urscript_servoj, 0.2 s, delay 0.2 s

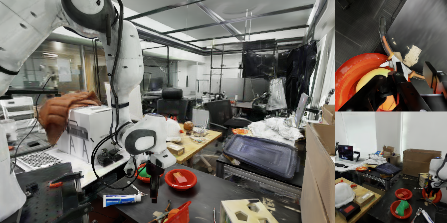R joints -11 41 1 -134 -13 174 39, 458 -58 103, -4 1 -100, 61 79 -2, 36. Camera 168 -564 577, 56 80 -20, 82 -57 0
servoj([-0.1878, 0.7223, 0.0182, -2.3364, -0.2244, 3.0427, 0.6775])
rq_move(152)

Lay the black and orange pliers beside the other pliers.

servoj([-0.1752, 0.7688, -0.0606, -2.4462, -0.3322, 3.2451, 0.5314])
rq_move(150)
